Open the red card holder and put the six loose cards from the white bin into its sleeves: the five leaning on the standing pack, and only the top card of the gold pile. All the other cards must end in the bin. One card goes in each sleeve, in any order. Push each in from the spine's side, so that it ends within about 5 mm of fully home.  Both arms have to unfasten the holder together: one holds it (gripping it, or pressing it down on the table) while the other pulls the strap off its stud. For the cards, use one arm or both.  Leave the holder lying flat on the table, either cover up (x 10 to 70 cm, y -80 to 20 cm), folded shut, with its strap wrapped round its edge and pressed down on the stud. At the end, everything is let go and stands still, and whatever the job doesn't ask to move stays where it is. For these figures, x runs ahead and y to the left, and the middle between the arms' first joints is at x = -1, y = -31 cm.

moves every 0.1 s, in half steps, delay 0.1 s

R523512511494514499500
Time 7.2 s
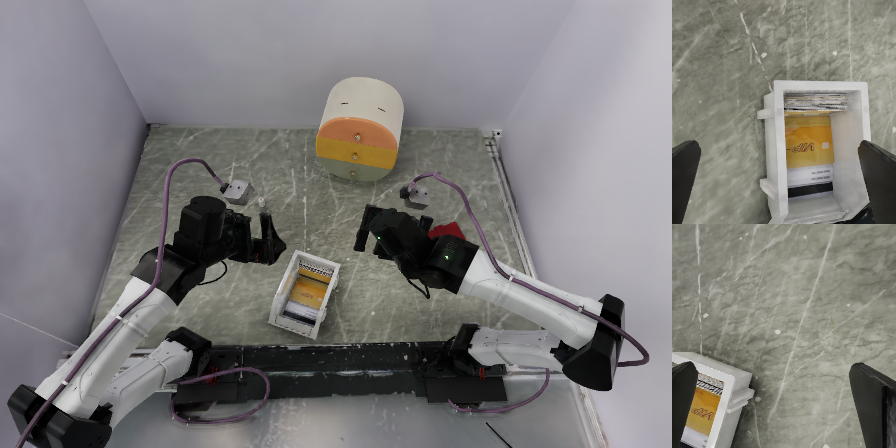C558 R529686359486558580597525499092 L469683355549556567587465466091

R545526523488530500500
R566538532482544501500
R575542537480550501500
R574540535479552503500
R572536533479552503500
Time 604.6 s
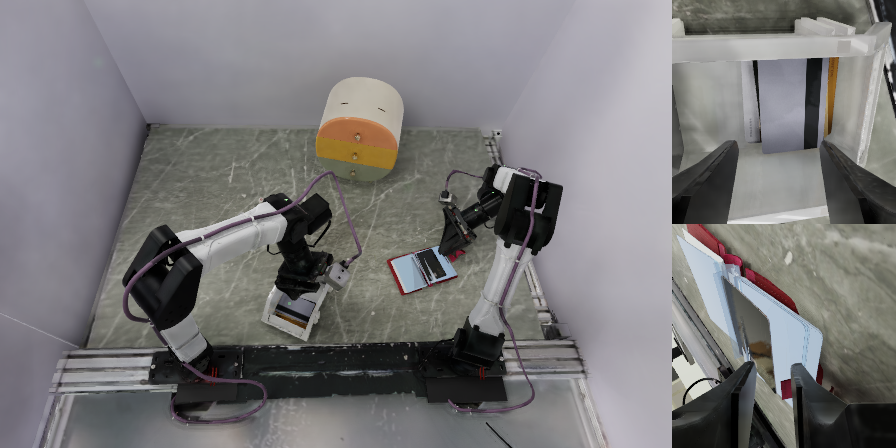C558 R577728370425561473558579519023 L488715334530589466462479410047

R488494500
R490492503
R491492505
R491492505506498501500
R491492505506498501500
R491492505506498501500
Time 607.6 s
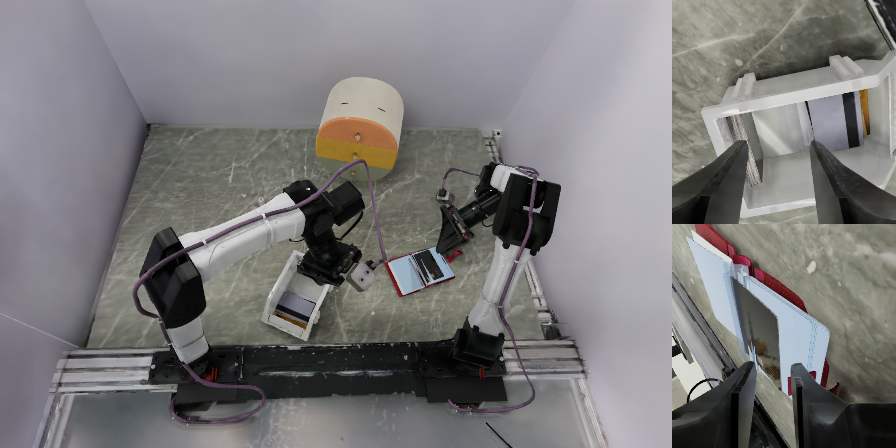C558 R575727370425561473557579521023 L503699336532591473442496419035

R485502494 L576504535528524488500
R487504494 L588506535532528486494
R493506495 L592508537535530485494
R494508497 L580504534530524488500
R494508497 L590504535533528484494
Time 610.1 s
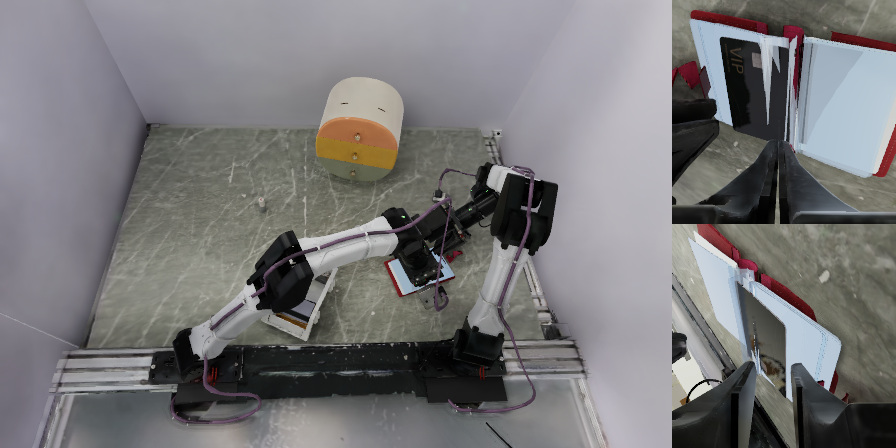C558 R573727369426561472557579522023 L562721355545589494415540466000

L525528506507500497500
L521530505507500497500
L521534505507500497500
L518542503506500499500
L516546502
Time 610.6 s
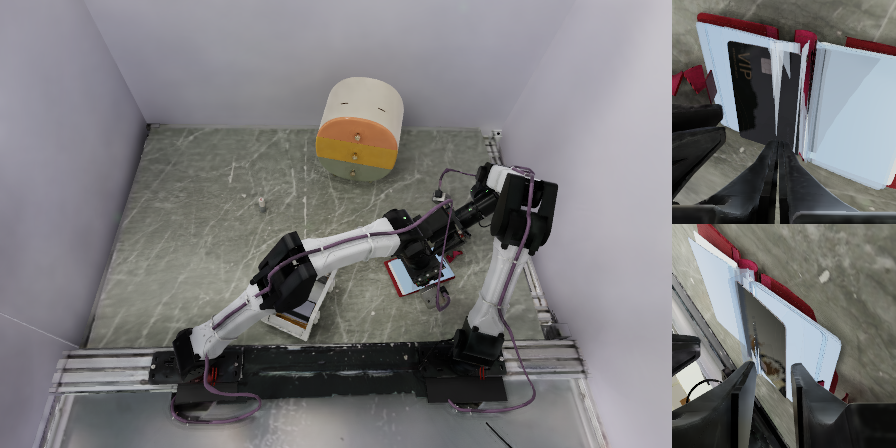C558 R573727369426561472557579522023 L563722356546589494415541466000

L516546502
L518538503
L516534502
L514532502
L514532500
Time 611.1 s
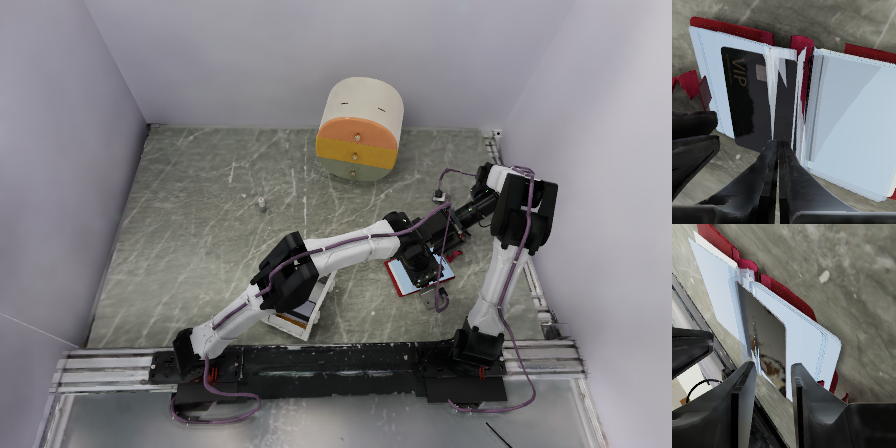C558 R573727369426561472557579522023 L564724356546589494416542466000

L512532500
L512530500
L510528499
L506520501
L503506505
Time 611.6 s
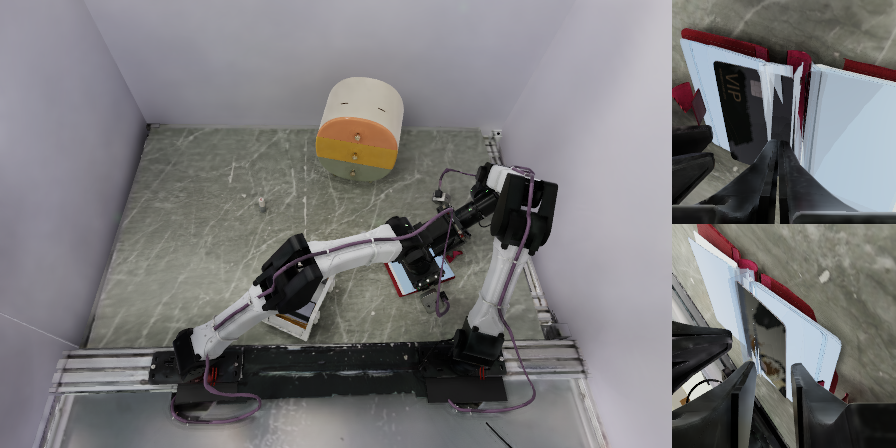C558 R573727369426561472557579522023 L565729356545589495415541467000

L501496504
L501492504
L500494502
L500494502
L500494500
L500494500
L500494500
L500494500
L500494500
L500500498
L502506498
L500510498
L500514500
L498516500
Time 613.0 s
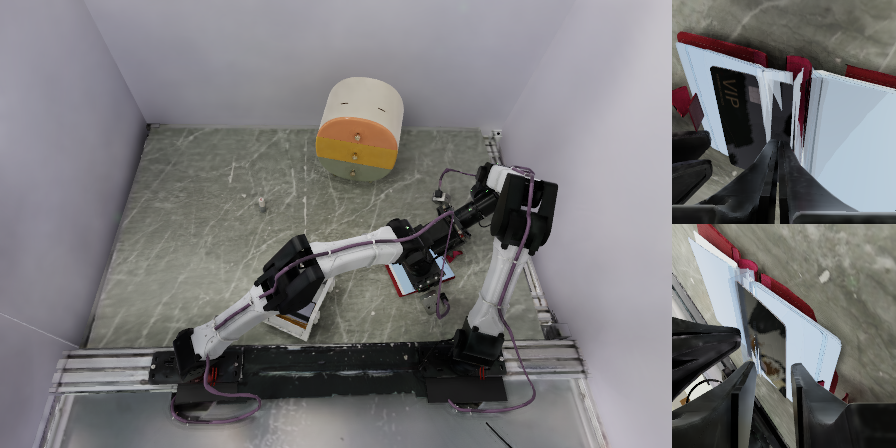C558 R573727369426561472557579522023 L565729356545589496415542468000

L498518498
L500514498
L500508500
L498508500
L498508498
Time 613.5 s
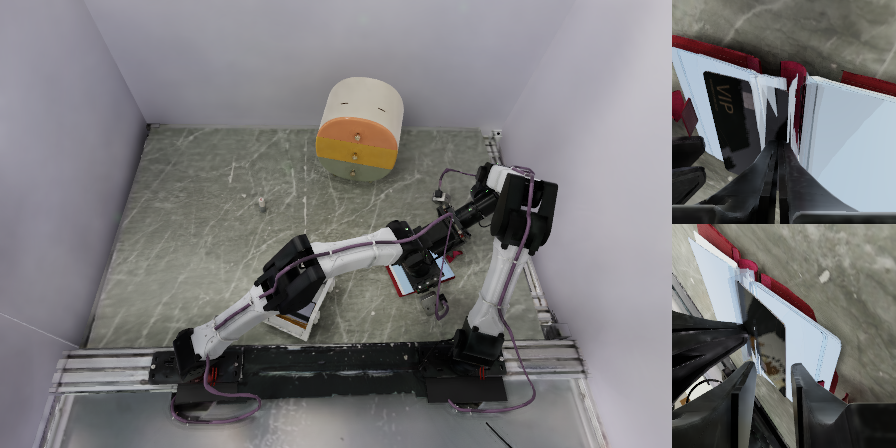C558 R573727369426561472557579522023 L565731356546589496415542468000

L500508498
L498508498
L498506498
L498506498
L498506498
L498506500
L498506498
L498506498
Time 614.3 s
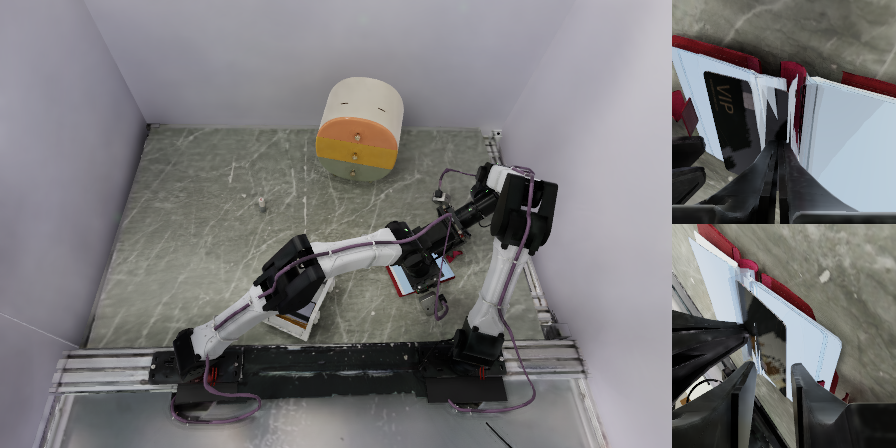C558 R573727369426561472557579522023 L565731356546589497416543468000

L498506498
L496508497
L492508497
L491510495
L487510494
L489510492
L489510494
L489510492497500506500
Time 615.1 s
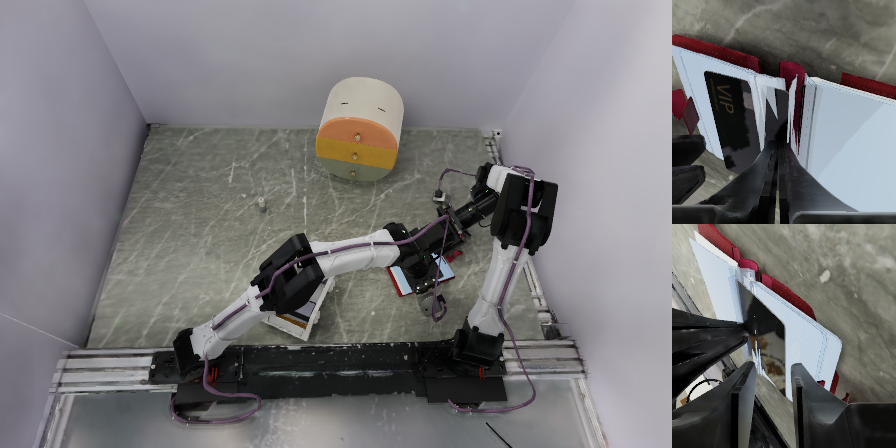C558 R573727369426561472557579522023 L565731356548588498416545468000

L489510494497500506500
L489510492497500506500
L489510494497500506500
L489510494497500506500
L489510494497500506500
L489510494497500506500
L489510494497500506500
L489508494497500506500
L490508497497500506500
L491508495497500506500
L491508495497500506500
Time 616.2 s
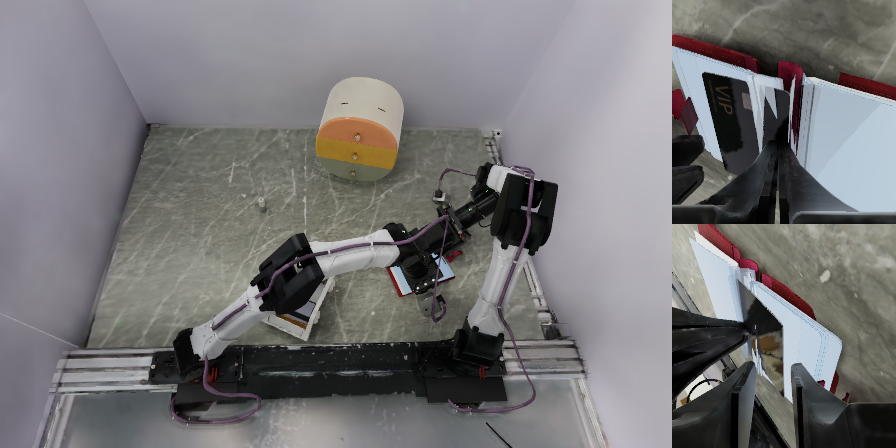C558 R573727369426561472557579522023 L565731356547588497416544468000

L492506497
hold
hold
L504500501
L506500501
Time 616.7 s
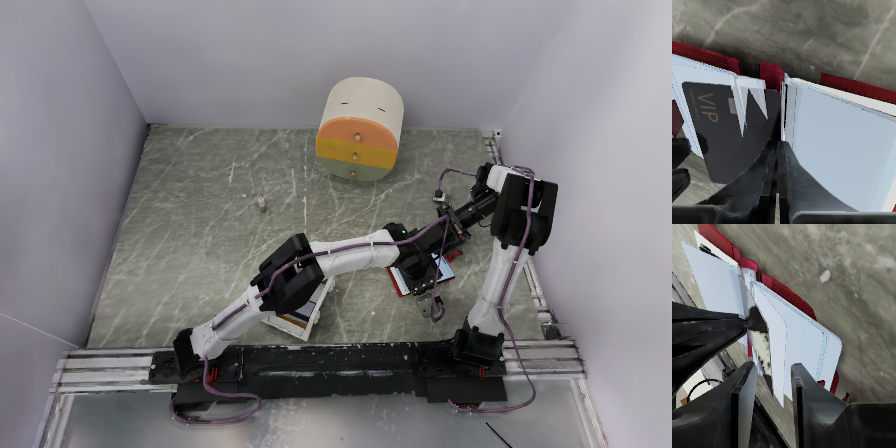C558 R573727369426561472557579522023 L563732355545589496415542468000

L506500501
L506498503
L506498503
L508498503
L508498503
L508498503
L506498503
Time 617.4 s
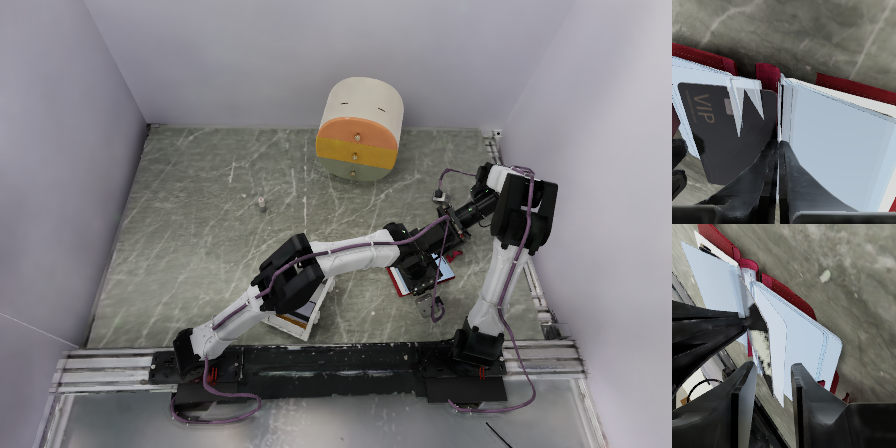C558 R573727369426561472557579522023 L563732355544590496415541467000

L508498503
R492500497 L506498503
R483500493 L506498503
R477500491 L506498503
R473500494 L506498503
R472504500 L506498503
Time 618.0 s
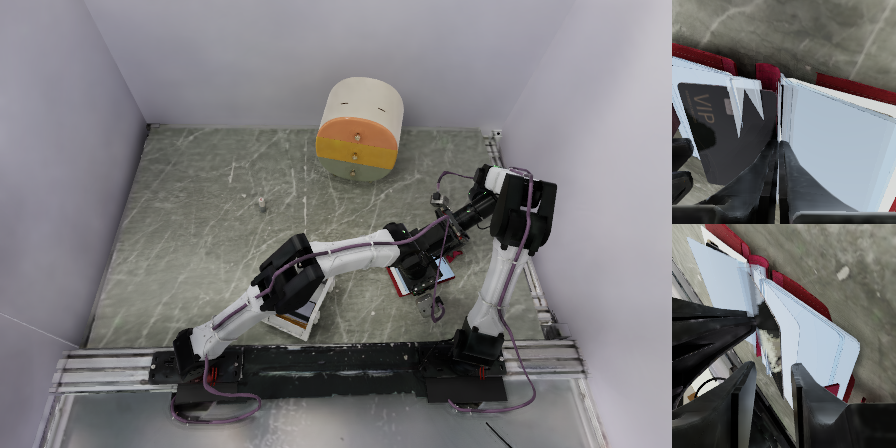C558 R571726367426560470556580520023 L563732355544590496415541467000

R471506502506502499500 L506498503
R477504505 L504482501
R485502506 L504466501
R491502509 L486442496500500498514
R495502509 L471416490500500500507
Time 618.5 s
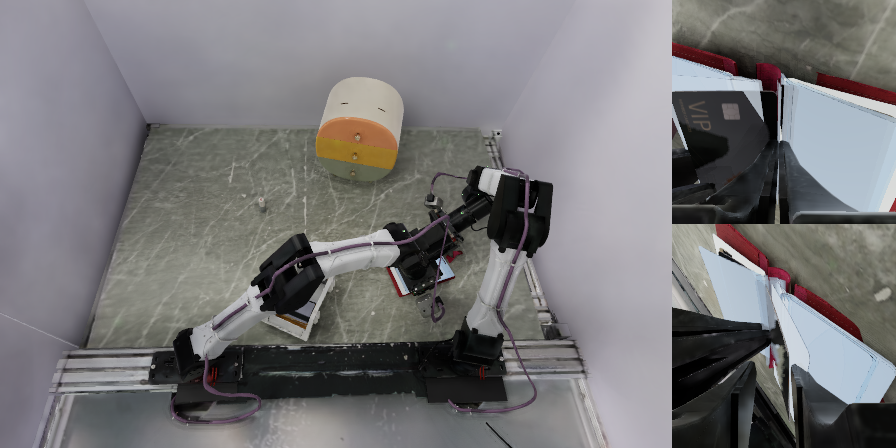C558 R567726365426560470557580520023 L563732355544590496415541467001

R497502510 L471416490500500500506
R497502508 L454398479
R497502508 L445376478500500498506
R497502508 L435358474500500498506
R497502508 L450366481503500494505
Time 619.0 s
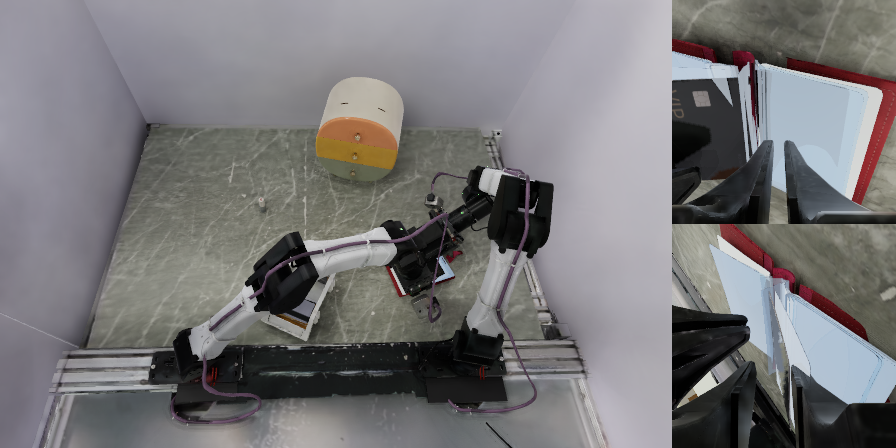C558 R567725365426560470557580520023 L558727352541591494413537467008

R497502508 L444376482503500496508
R497502506 L430392478500500502508
R497500504 L417396474497500506506
R496494497502500498500 L405396472493492505508
R497486492503500496500 L395398473489484505507
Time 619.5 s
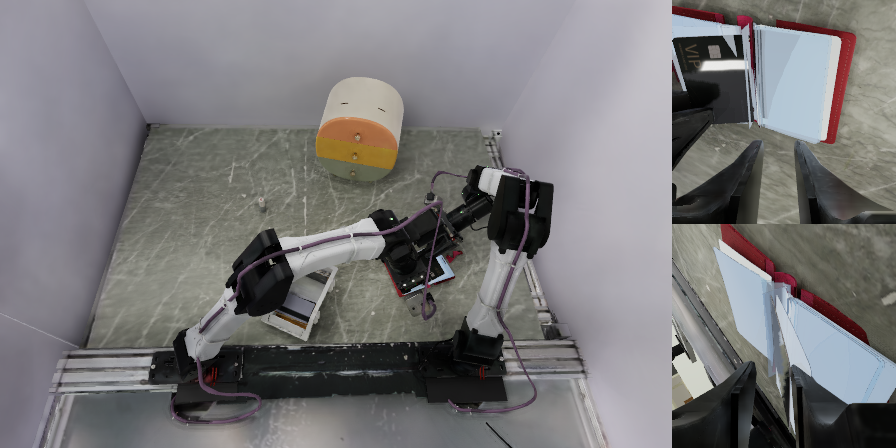C558 R567725366426561472557579521023 L550713349540591494413536467019

R495484489 L404414478488480502505
R492480485503500494500 L400432478481472503507
R488480482503500492500 L397450475477468507507
R488484482501500492500 L405462474479470507505
R484484484501498490500 L401458474477466507507
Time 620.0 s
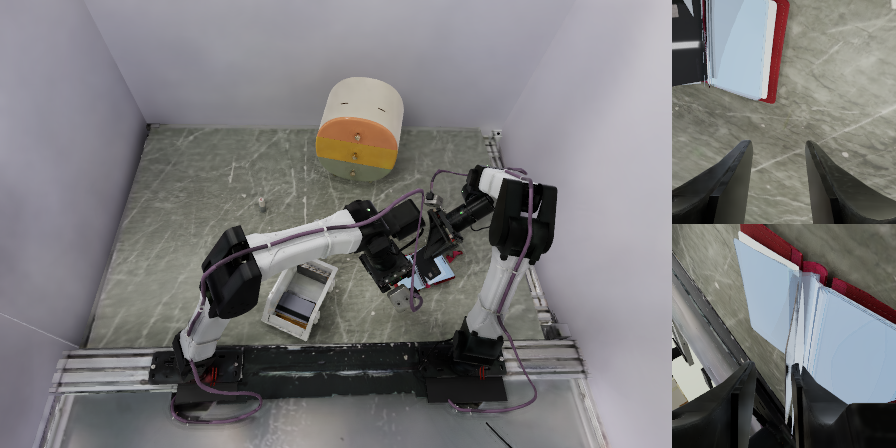C558 R565721363427563473559578523023 L535706346537593491416529453030

R482488485501500490500 L399456471477464505507
R484494486499500490500 L407454472479468503505
R480498485502500488500 L403454472479466503507
R475504488502500488500 L401456470477464503507
R479508491502500488500 L408462469479468503505
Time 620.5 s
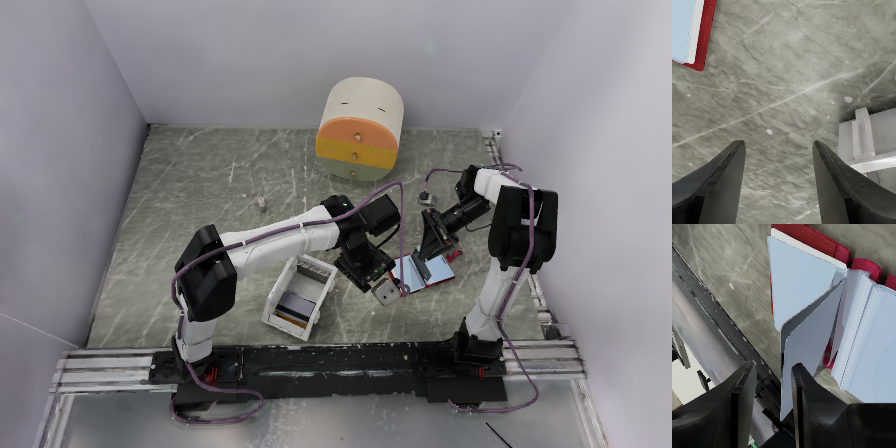C558 R559717359430566474562575525023 L520705343534593487427517434043

R477514493502500486500 L402464468477466505508
R479520495502502486500 L402464466475466505507
R482522495502502486500 L410468465477470505505
R482526497504502486500 L404468464475468506507
R484532500506502487500 L400468461475466506507
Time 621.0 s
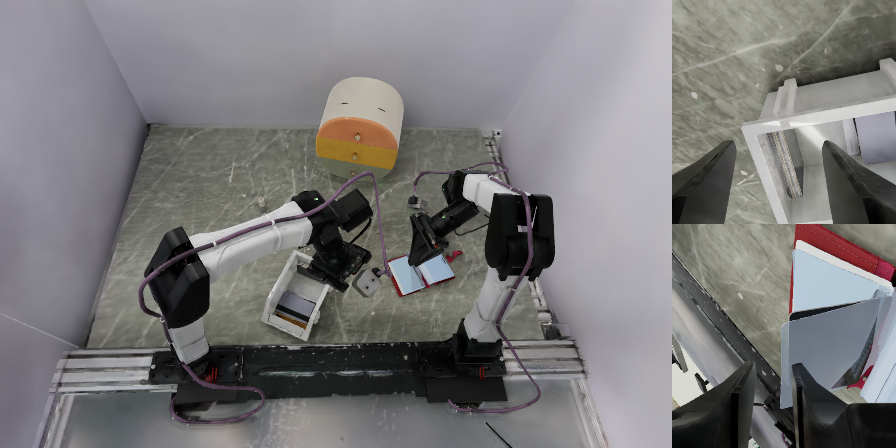C558 R553718357433569474564572525023 L505704340533593482441505419051

R488534500504502486500 L409470461477470505505
R490540503506500487500 L407484460477468505506
R491546507506500485500 L411496459475468505506
R506524511506500487500 L428528463479476505500
R519498519505500491500 L451548473488484502500
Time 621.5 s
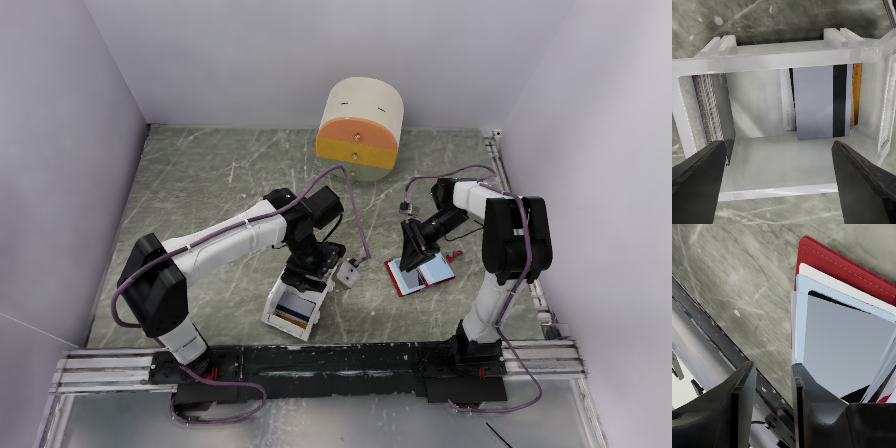C558 R549723354435572474567570526023 L490707337531592476459491409061

R531478525505502493500 L477560478494494497500
R547474535503502496500 L494566489501496492500
R565476540500500500500 L504566499503498490500
R572484535498496502500 L507562505506498489500
R580498532491494505500 L509552505503498490500
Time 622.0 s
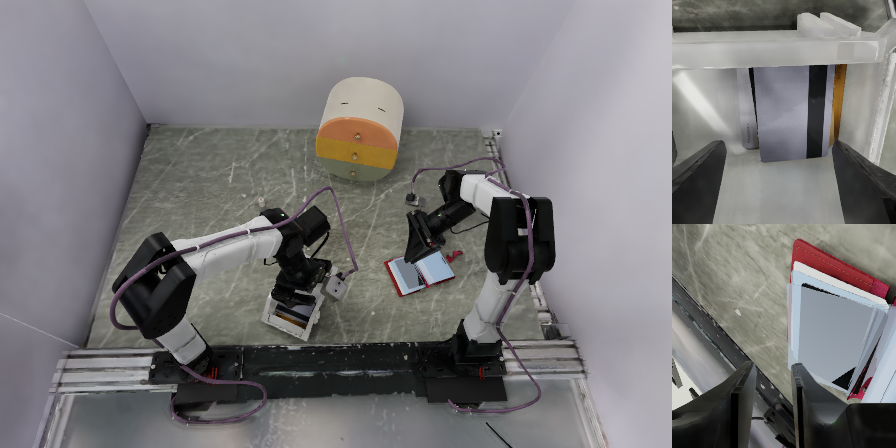C558 R553717360434572479567569526023 L486721333529592474461486409061

R585508526487490508500 L507542505503498492500
R570510516487490506500 L508522503501498492500
R574516517489490508500 L506506501501498492500
R571518512489490508500 L502496498
R567520514489490508500 L497492495
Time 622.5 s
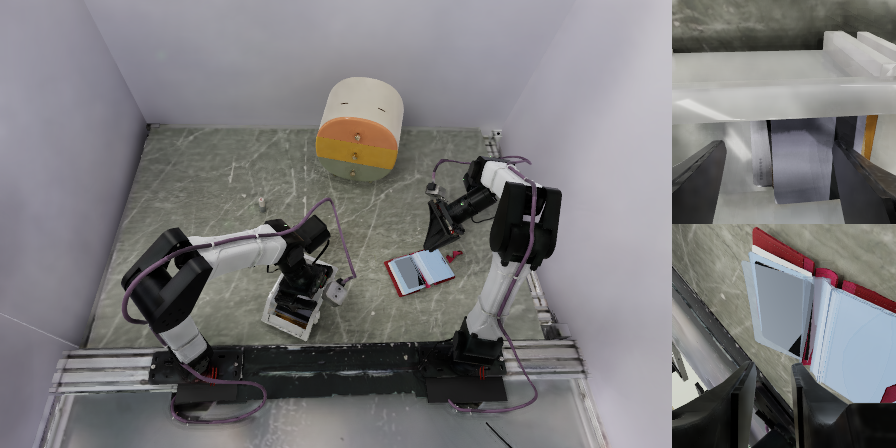C558 R566717369429567478562574524023 L488729335532592476461490409061

R563528509489492506500 L495492493
R555528500489490506500 L491492491
R547528499489488505500 L491492491
R543528498489490505500 L491490491
R533524493490492503500 L493490493
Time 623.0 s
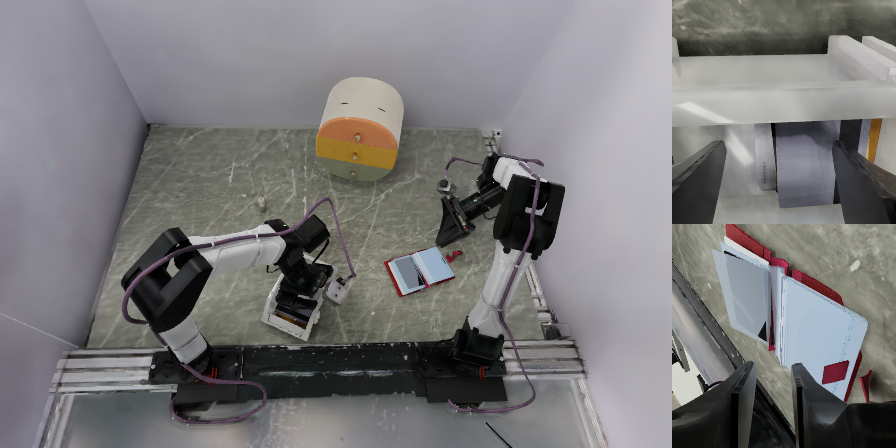C558 R574720373426563477558578524023 L488730335533591475461489409061

R524524487490492501500 L493490493
R518526486490492499500 L495492495
R516530488490492499500 L496492497
R516536488490494499500 L500494500
R516540488492494499500
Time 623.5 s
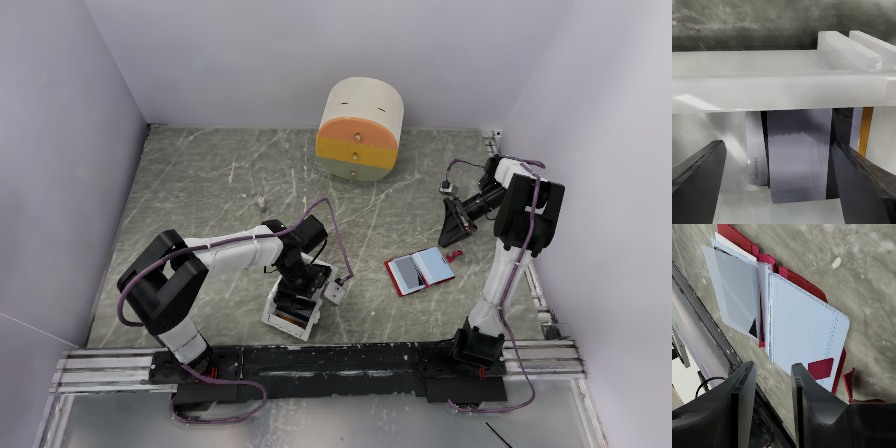C558 R575722373425561475557579523023 L487729334533591475461489409061

R516538490492494497500
R518534490494494497500
R516532488492494497500 L504498503
R516530488492494497500 L504498503
R516530488492494497500 L504498503
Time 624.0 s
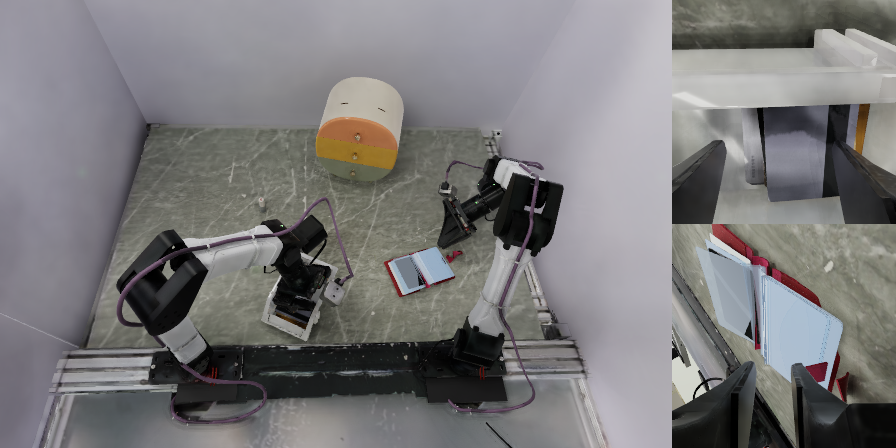C558 R576723373425561475557579523023 L487729333533591475461488408061

R516530488492494497500 L504498503
R516526490494494497500 L504498503
R513516494 L504498503
R508504499 L504498503
L504498503
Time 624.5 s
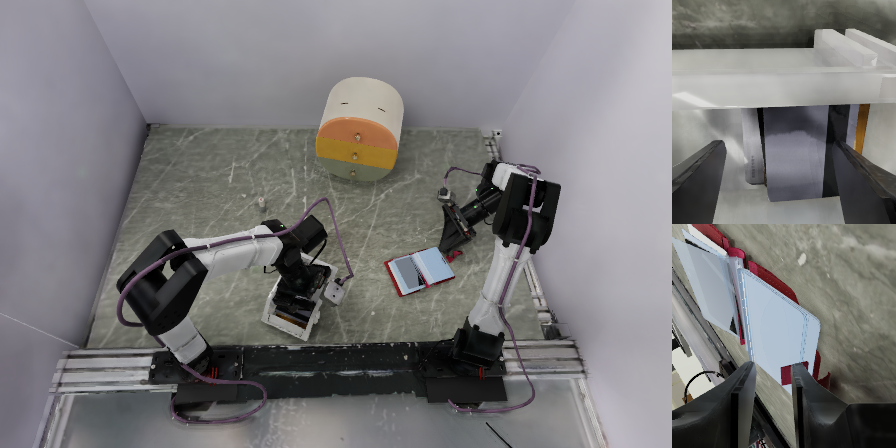C558 R578727371426561471557579522023 L487729333533591475461488408061

L502498502
R499496504 L502498502
R497496504 L502498502
R497496504 L504498503
R497496504 L502498502
R499496504 L502498502
R498496502
R498498502
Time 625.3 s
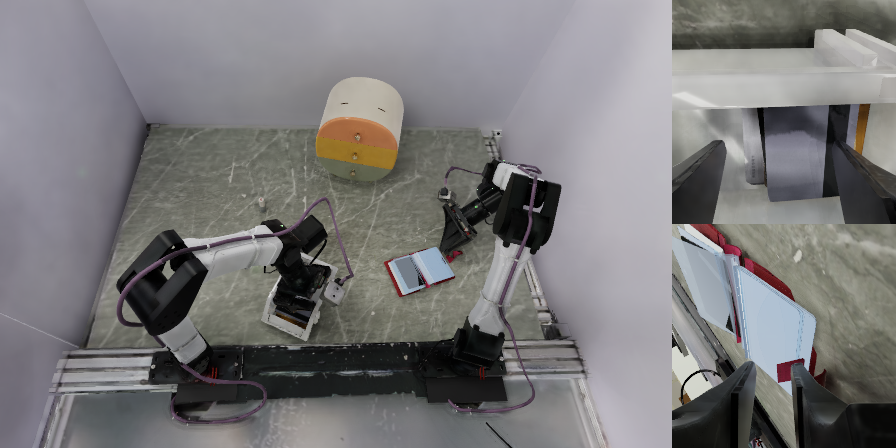C558 R578727371427562471557579523023 L487729333533591475461489408061

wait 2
L502504502
L502508502
L502512502
L502516502
L500516500
L498516500
L496516497498500502494
L495516495497500504494
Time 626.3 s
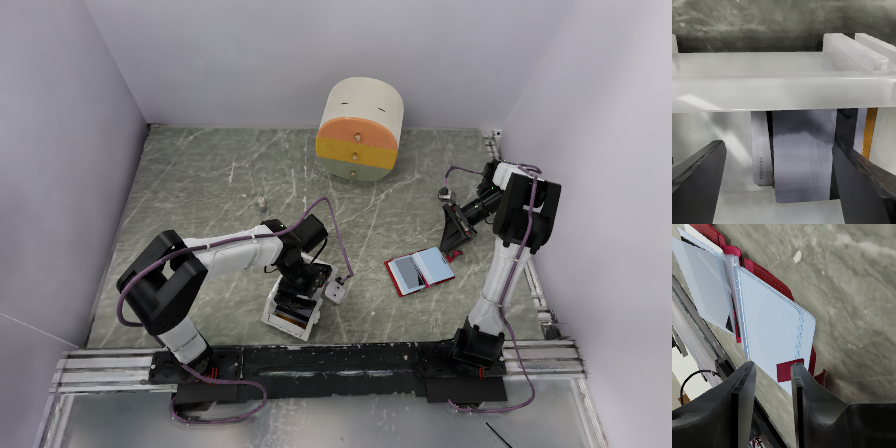C558 R578727371427562471557579523023 L488728334534591476461490408060

L495514495497500504488
L495514495497500504492
L495514495497500504488
L495514495497500504493
L493514495497500504495
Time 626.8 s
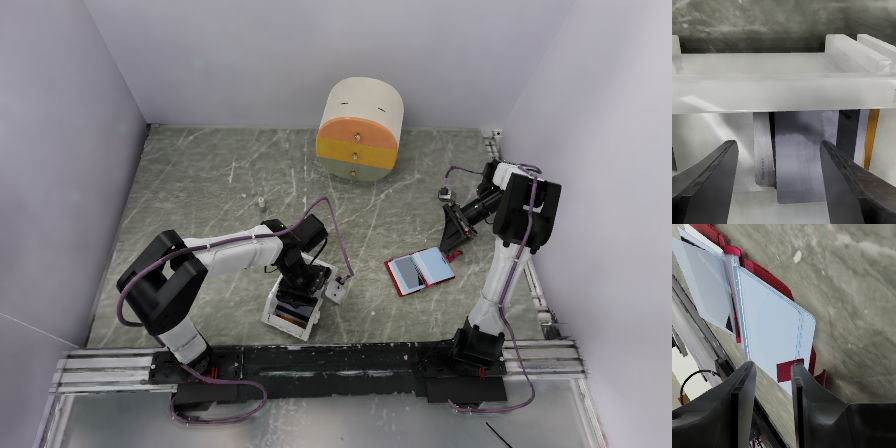C558 R578727371427562471557579523023 L488729335535591476461491408043

L493512493
L495508495
L495506495
L495506495
L495506495
L495506495
L495506495
L495504495
L495504495
L495504495
L495504495
L495504495
L495504495
L493506495491500505500
L493506495485500508500
L493508493478502511500
L491508493474502512500
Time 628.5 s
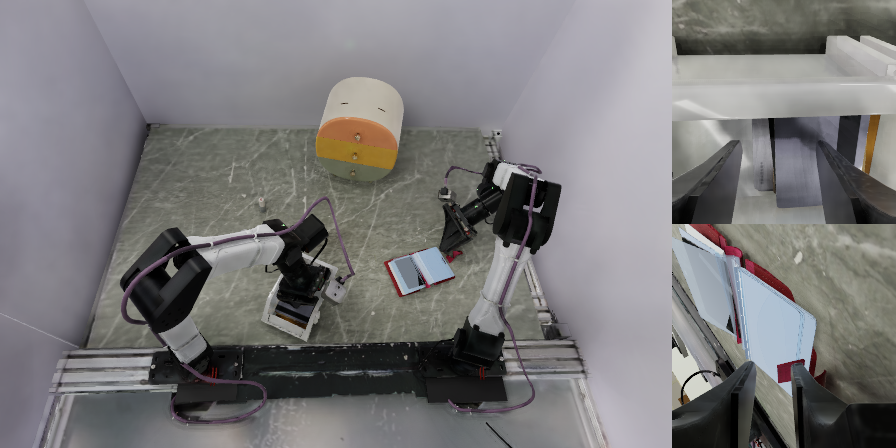C558 R578727371427561471557579523023 L488730334534590474462487408042

L492506497480502509500
L494504501489504506500
L497502504495506503500
L499502510497506504500
L499502510500506502500
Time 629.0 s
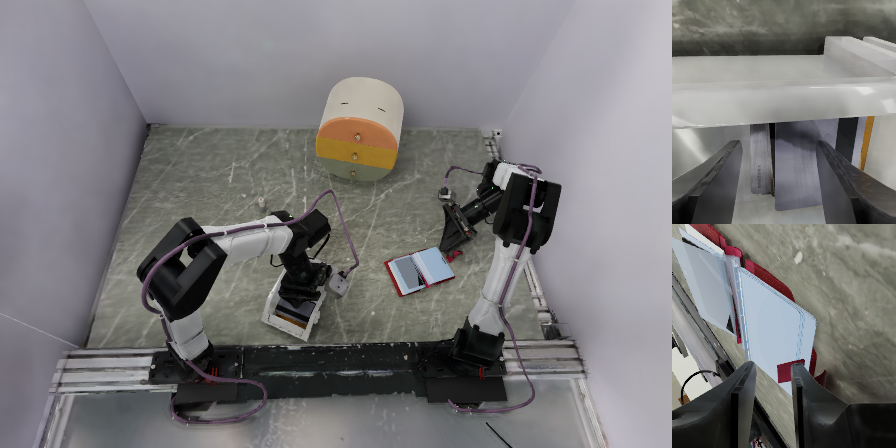C558 R578727371427561471557579523023 L488730334531589465465477409042

L499502508500506502500
L499502508502506500500
L499502508504506501500
L499502510504506501500
L499500508504506501500
L499502508504506501500
L499502510504506501500
L499502510504506501500
L499502508504506501500
L499502508504506501500
L499502510504506501500
L499502510504506501500
L499500508504506501491
L499500508504506501491
L499500510504506501489
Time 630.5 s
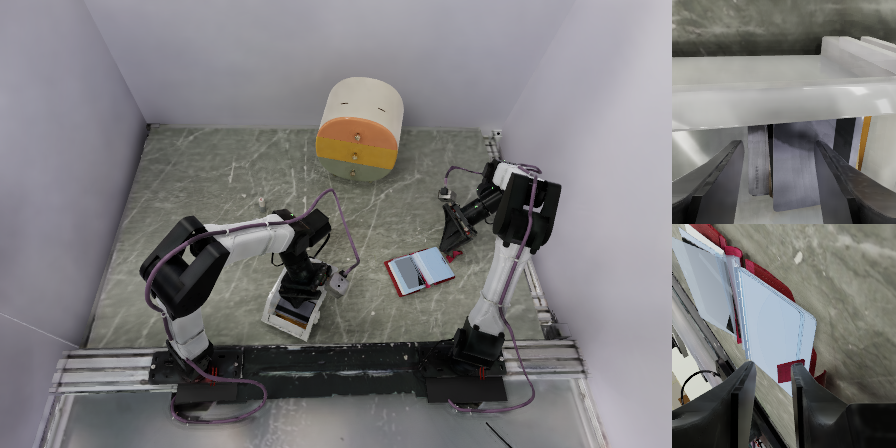C558 R578727371427561471557579523023 L488730333530588463465474410035

L500500514506506501494
L500500514508506499491
L502500516508506499494
L501500518510506499500
L503502521510506499500
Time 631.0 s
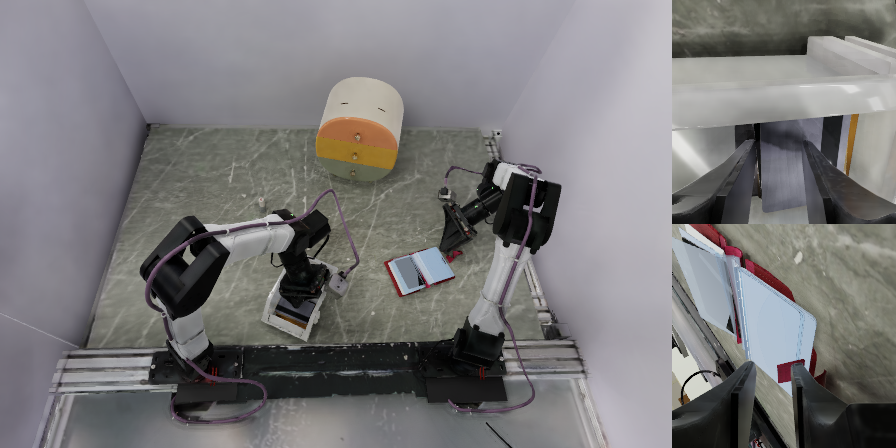C558 R578727371426561471557579523023 L487730332530587461465472411026

L503502521510506499500
L503502521510506499500
L503502521510506499500
L503502521510506499500
L503502521510506499500
L503502521510506499500
L503502521510506499500
L503502521510506499500
L503502521510506499500
L503502521510506499500
L503502521510506499500
L505502525510506499500
L506500529510506499500
L507500533510506499500
L511500536512506498500
L511500536512506498500
L511500536515506496500
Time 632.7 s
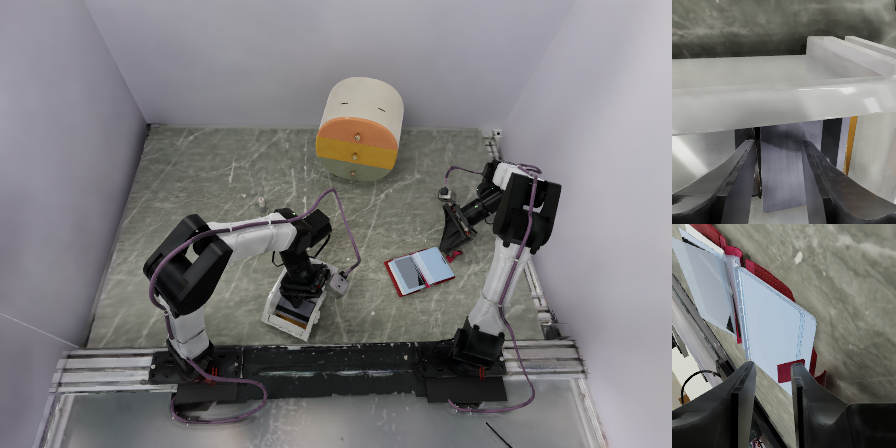C558 R578727371426561471557579523023 L487730332528587460465470411026

L511500536515506496500
L511500536515506494500
L511500536515506494500
L511500536515506496500
L511500536515504496500
L511500536515504496500
L509500536515504494500
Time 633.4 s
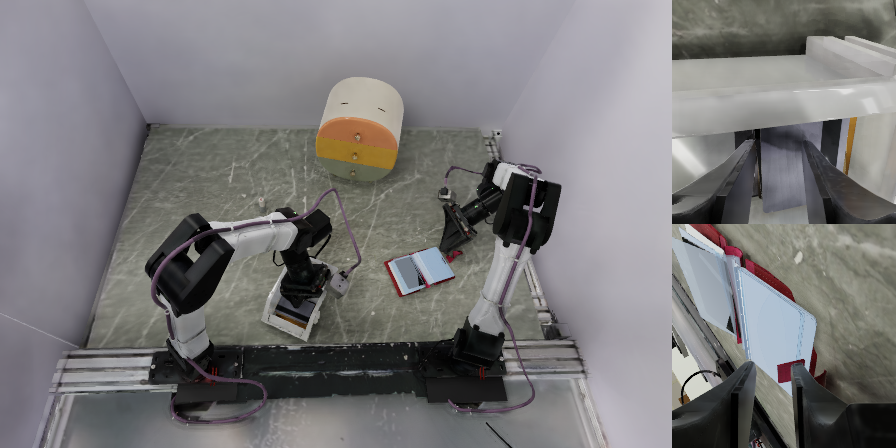C558 R578727371426561471557579523023 L487730332528587459465470411026

L511500536515504494500
L511500536515504494500
L511500536515504494500
L511500536515504494500
L509500534515504494500
L509498534515504494500
L510498532515504494500
L508498529515504494500
L508498529515504494500
L508496529515504494500
L508496529515504494500
L508496529515504494500
L508496529515504494500
L508496529515504494500
L508494529515504494500
L508494529515504494500
L508494529515504494500
L508494529515504494500
L508494529515504494500
L508494529515504494500
L508494529515504494500
L508494529515504494500
L508494529515504494500
L508494529515504494500
L508494529515504494500
L508494529515504494500
L508494529515504494500
L508494529515504494500
L508494529515504494500
L508494529517504494500
L508494529517504494500
L508494529517504494500
L508492529519504495500
L508492529519504495500
L508492529519504493500
L508492529519504493500
L508490529521504493500
L508490529521504493500
L508490529521504493500
L508490529521504493500
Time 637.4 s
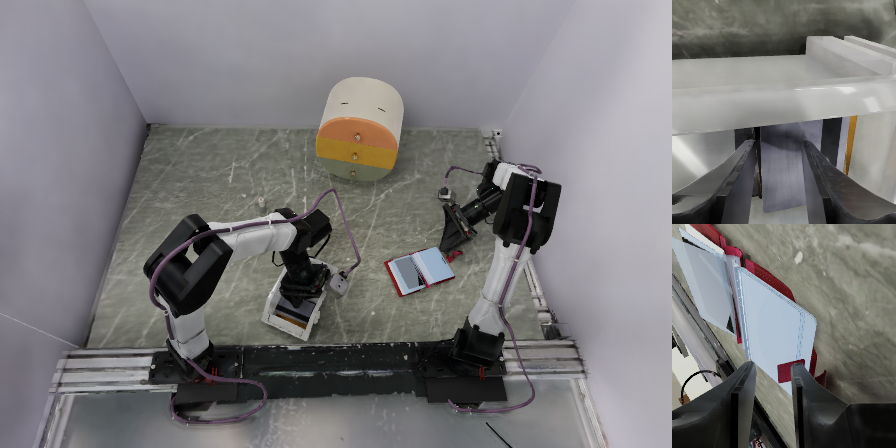C558 R578727371426561471557579523023 L487730332529587460465471411026

L508488527519504493500
L509490523517504494500
L509492520513504496500
L508492513508502497500
L505492507
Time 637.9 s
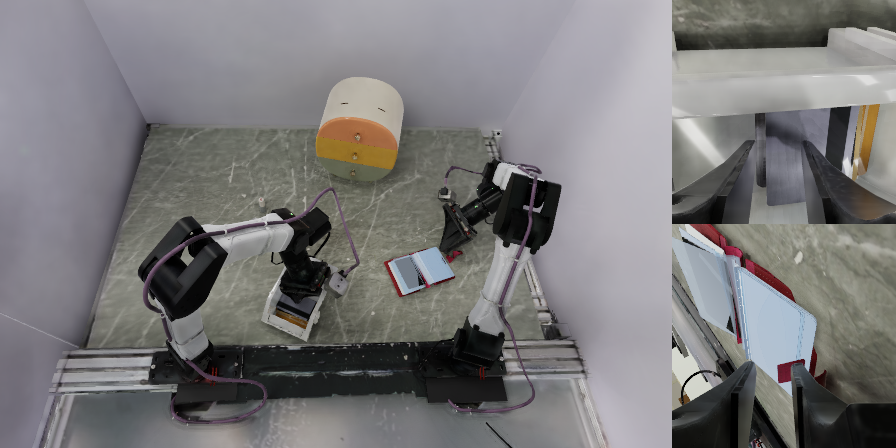C558 R578727371426561471557579523023 L488729336529590467463479410025

L504492503
L504494501
L502494498
L503494496
L503494496
L503494496
L503494496
L503494496
L503494496
L503494496
L501496496
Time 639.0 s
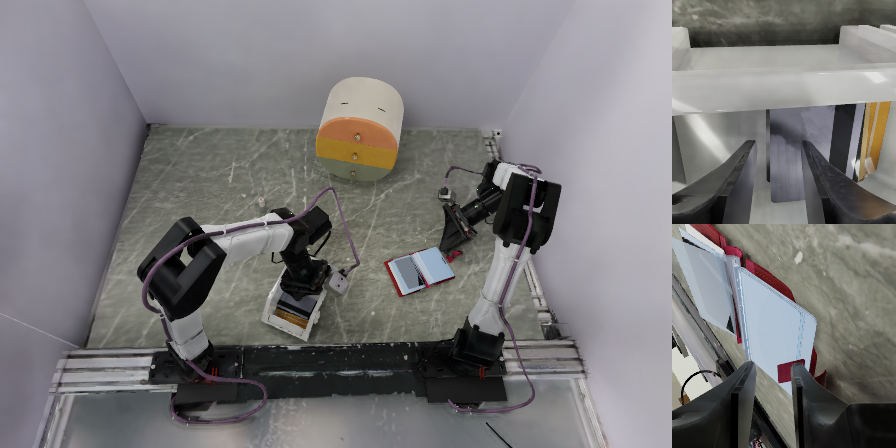C558 R578727371426561471557579523023 L488729337530590469462481409025

L499496494
L499496494
L499498494
L501498496
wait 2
L496494487498500500495
L489488478498500500495
L479488463498500500487
L473494452496500501489
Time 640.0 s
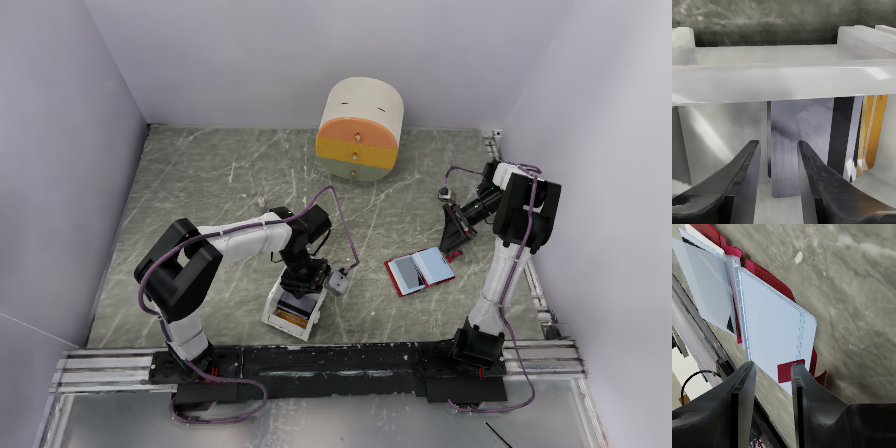C558 R578727371426561471557579523023 L488726337532590471462484409018

L469508447491500505492
L471514451491500507488
L474518458491498507489
L475516462493498505495
L479514467495498503500
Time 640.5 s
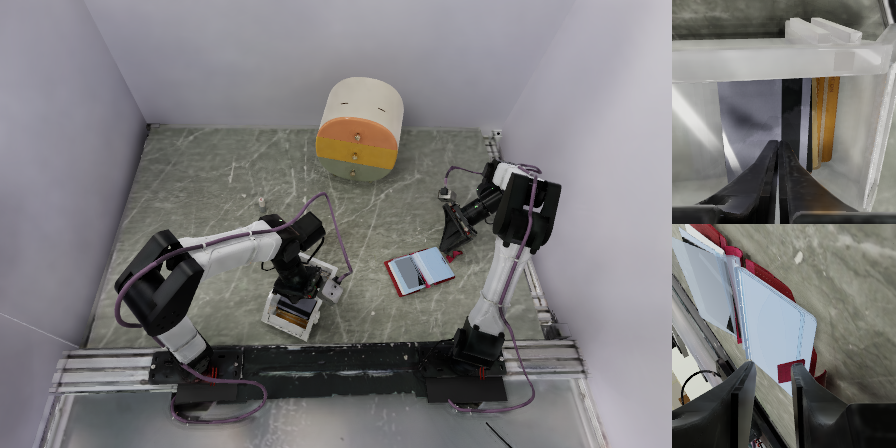C558 R578727371426561471557579523023 L484725330531590469462482409000

L480512469495500503500
L486514474495500503500
L487520478495500503500
L485528480495498505500
L484528482495498505500
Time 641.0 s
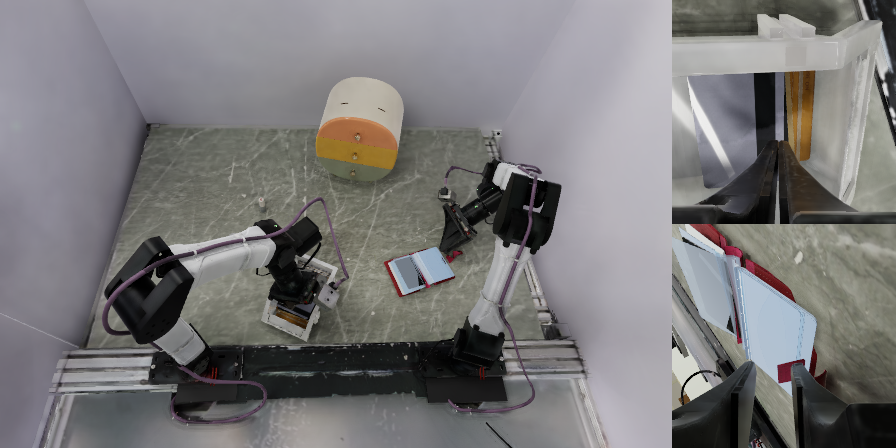C558 R578727371426561471557579523023 L482725327531590468462481410000

L490524486
L495518491
L497516493
L495516491
L495516491
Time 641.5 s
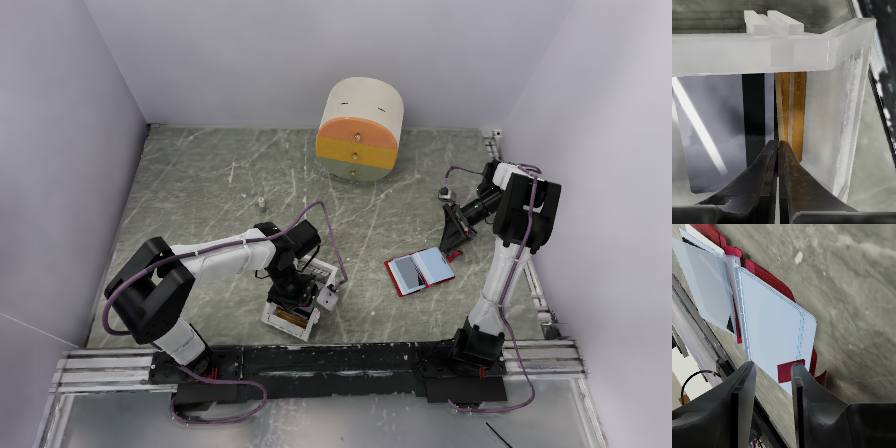C558 R578727371426561471557579523023 L482726326530590468462480410000

L495514493
L496510497
L498506500
L500504500
hold
